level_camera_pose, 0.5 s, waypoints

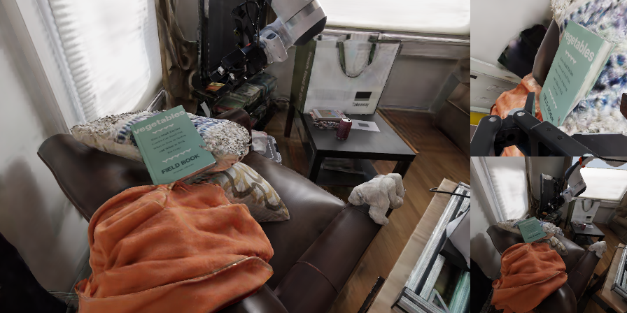R -47 273 695, -76 50 -41, 11 73 68, 89. Camera 798, 2 59 81, 100 -4 0
R488568424424550459511573568089

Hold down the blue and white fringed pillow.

R476575425417540461525589539089
